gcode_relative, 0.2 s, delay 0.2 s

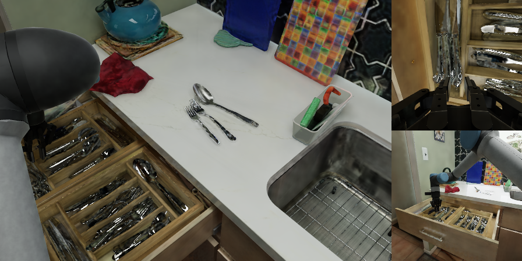R 690 166 -69, -29 17 -94, 33 -91 -26, 23. Camera -130 -3 716, 66 -27 -70, -38 -92 0

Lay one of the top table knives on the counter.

G91 G1 X-3.3 Y1.6 Z-16.3 A0.0 B0.0 C0.0 S23.1
